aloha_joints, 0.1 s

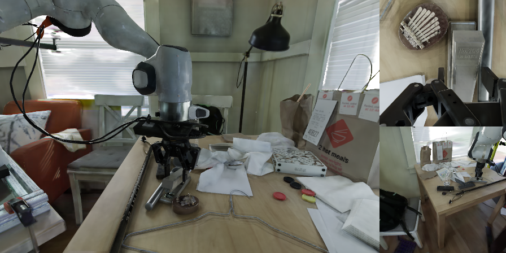R joints 13 57 -59 -123 74 131 -110, 404 339 49, 0 0 -100, -96 -26 0, 53. Camera 712 -23 327, -56 78 -27, 81 59 1
[0.224, 1.000, -1.035, -2.154, 1.292, 2.288, -1.918, 0.60]

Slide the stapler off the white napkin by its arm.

[0.225, 1.000, -1.035, -2.154, 1.292, 2.289, -1.918, 0.59]
